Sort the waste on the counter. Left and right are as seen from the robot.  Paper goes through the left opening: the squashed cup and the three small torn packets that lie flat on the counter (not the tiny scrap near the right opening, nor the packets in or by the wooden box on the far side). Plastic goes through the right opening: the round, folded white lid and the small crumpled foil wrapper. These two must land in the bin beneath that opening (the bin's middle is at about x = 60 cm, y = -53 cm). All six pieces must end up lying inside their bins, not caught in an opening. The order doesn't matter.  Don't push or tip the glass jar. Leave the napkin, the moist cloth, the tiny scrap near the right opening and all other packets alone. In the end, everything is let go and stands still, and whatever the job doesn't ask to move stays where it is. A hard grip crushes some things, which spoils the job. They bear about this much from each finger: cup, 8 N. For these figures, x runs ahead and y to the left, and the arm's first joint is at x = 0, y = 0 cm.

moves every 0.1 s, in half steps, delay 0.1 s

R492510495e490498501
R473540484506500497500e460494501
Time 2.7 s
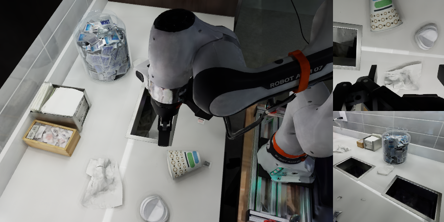C557 R496656335494599492494491401088e619576346

R449586461512500495500e416490501
R424636431517498493500e367492501
R412682400519494492500e325498499
R415712370515492491500e300512495
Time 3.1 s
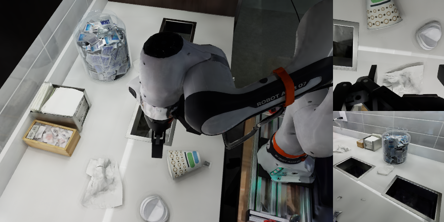C557 R491667330495600496495496400088e611576346

R429720351511490493500e294528490
R447704345503488494500e304542487
R464668356498490496500e335546486
R473616393496494498500e378540489
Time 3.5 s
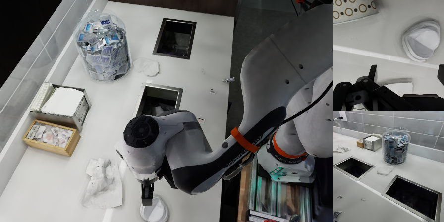C557 R485699309499600501501501400088e586578344

R473560439e426528496
R472518475
R474496494
R480488500
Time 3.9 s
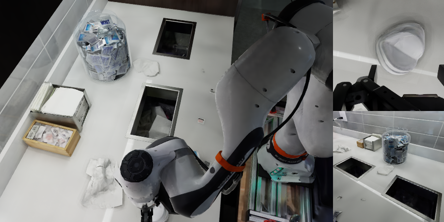C557 R484711298501600499503499400088e574582343

R484490501
R486492503
R490494503
R494498501
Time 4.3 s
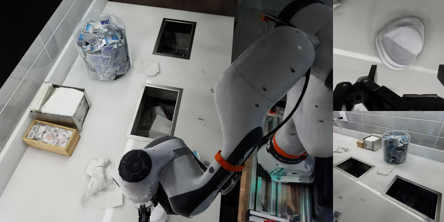C557 R482710298500600499503499400088e573582343

hold
hold
hold
hold
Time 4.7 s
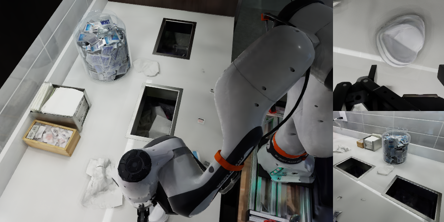C557 R481709298499600500503500400088e573582343

hold
hold
R504520504
R505540506
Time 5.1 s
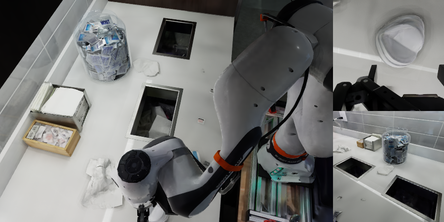C557 R481710298499600500503500400088e572583343

R505562506
R504574504
R500560502
R500556502
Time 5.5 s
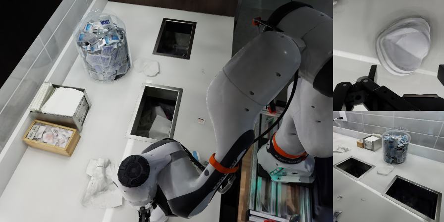C557 R482717299501600501503501400088e568584344

R500548504
R498536504
R506530503
R510526503
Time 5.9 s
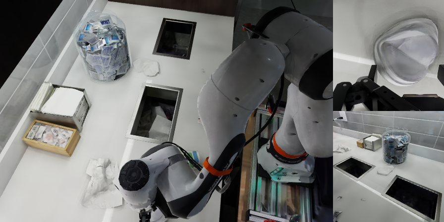C557 R482724299502600500503500400088e564587344

R518518504
R522512504
R526506504
R522502504
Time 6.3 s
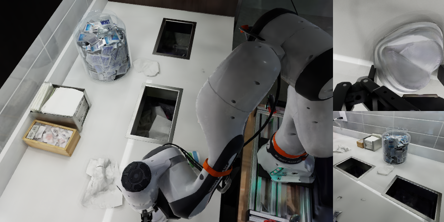C557 R483726299502600500503500400088e563588344

R524498504
R526496504
R526492502
R524492502499500506460
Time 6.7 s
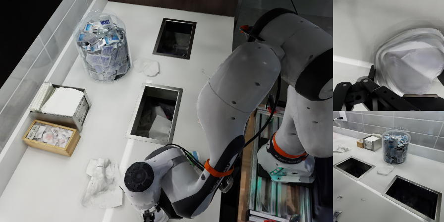C557 R485728299503600500503500400088e563588344

R520490502499500506460
R516490503499500506460
R518496506500502504460
R516496503500502504460
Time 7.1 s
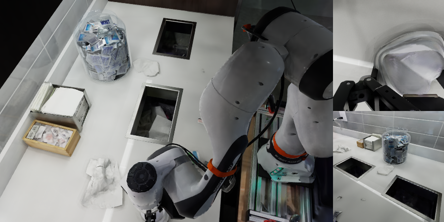C557 R486727299502600500503500400083e564587344

R514494503500500504460
R512494503
R508494503
R504494502
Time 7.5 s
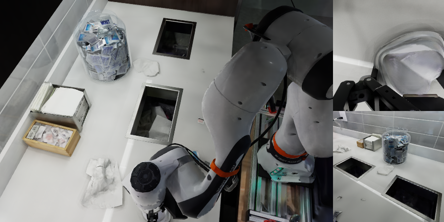C557 R487727299501600500503500400083e565586343

R502496502
hold
hold
R498504496
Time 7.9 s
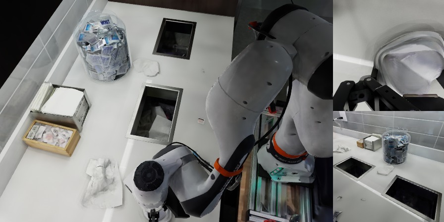C557 R488726300500600501503501400083e567585343

R498504496
R498504496
R498504498
R498504498
R498504498
R498504498
R498504498
R496502498
R496502498
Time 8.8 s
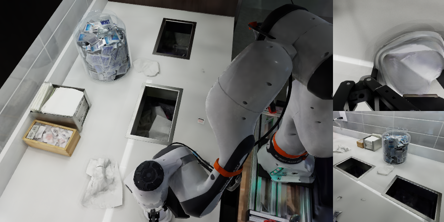C557 R488726299500600500503500400083e567585343

R496500498
R494500497
R496476500
R496454500
R499414506
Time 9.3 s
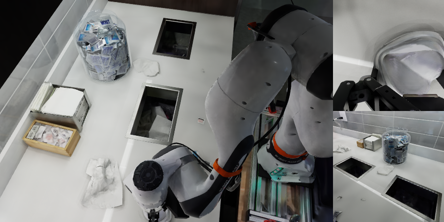C557 R487726299500600499503499400083e567585343

R509380515
R526364550
R541364586
R553402611506498499490
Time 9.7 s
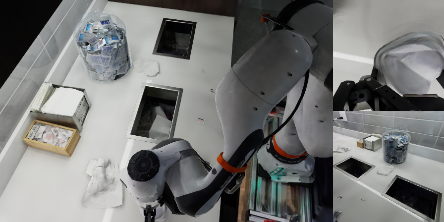C557 R486712300500600497503497400083e575582343

R562442624506498499490
R568476622506500499490
R560492598506500499490
R556498593
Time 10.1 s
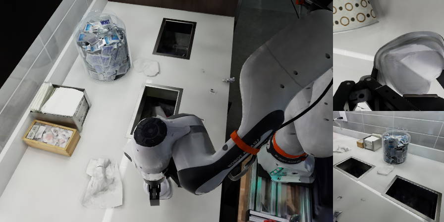C557 R490703314499600498504498400083e589577345

R554496593
R553496601
R547494588
R547494588
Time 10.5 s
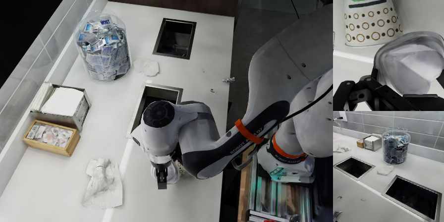C557 R495703326500600499504498400083e595576346

R546494590
R550494599
R543496584502500500490
R545496586
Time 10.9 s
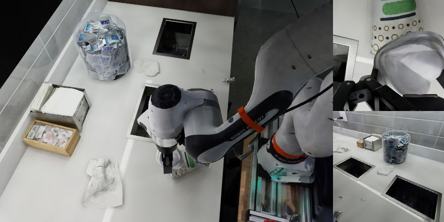C557 R499703338501600499505499400083e600575347

R545496588
R548498596
R543496580
R545498584504500502490
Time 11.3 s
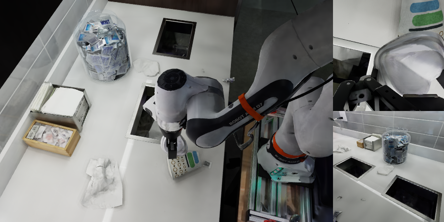C557 R503703350501600498505498400083e603575348

R545498586
R546500596
R541500584
R539502588506498501490
